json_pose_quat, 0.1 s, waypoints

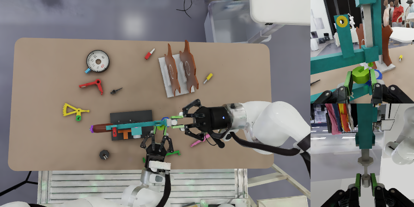R 474 -95 327, -9 99 10, -100 -9 0, 17. L 450 -66 119, 99 -17 2, -17 -99 -1, 31. Camera 476 10 1020, 8 -6 -99, 0 -100 6
{"right": {"position": [0.474, -0.095, 0.327], "rotation": [0.503, -0.495, 0.450, 0.547], "gripper": 0.017}, "left": {"position": [0.450, -0.066, 0.119], "rotation": [0.058, 0.698, -0.063, 0.711], "gripper": 0.031}}

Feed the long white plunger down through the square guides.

{"right": {"position": [0.475, -0.095, 0.324], "rotation": [0.502, -0.491, 0.450, 0.551], "gripper": 0.000}, "left": {"position": [0.451, -0.066, 0.119], "gripper": 0.000}}
